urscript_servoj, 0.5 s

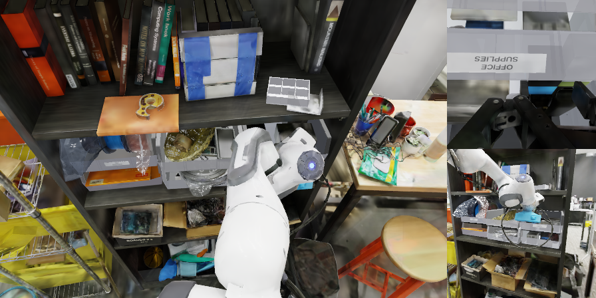R joints -6 -11 -3 -134 53 158 -66, 613 -78 296, 67 19 -72, -24 97 4, 53. Camera -16 3 1053, 63 8 -77, 13 -99 1
servoj([-0.1018, -0.1922, -0.0477, -2.3380, 0.9188, 2.7578, -1.1452])
rq_move(101)

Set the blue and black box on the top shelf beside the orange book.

servoj([-0.0374, -0.0654, -0.0529, -2.2577, 1.1296, 2.8690, -1.3284])
